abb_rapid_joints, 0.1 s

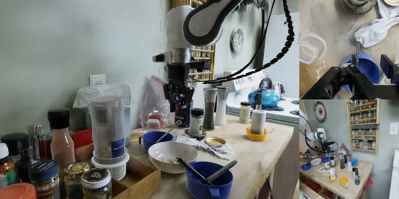R joints 15 7 3 -130 -2 137 -58, 505 160 132, 0 -2 -100, -97 23 0, 44. Camera 104 736 306, 67 -72 -19, -73 -68 1
MoveAbsJ [14.8,6.8,3.2,-129.8,-2.0,137.0,-57.8], vmax, fine, tool0;
g_MoveTo 43.9;

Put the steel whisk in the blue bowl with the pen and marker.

MoveAbsJ [14.8,9.3,3.5,-127.8,-1.0,137.9,-58.7], vmax, fine, tool0;
g_MoveTo 44.1;
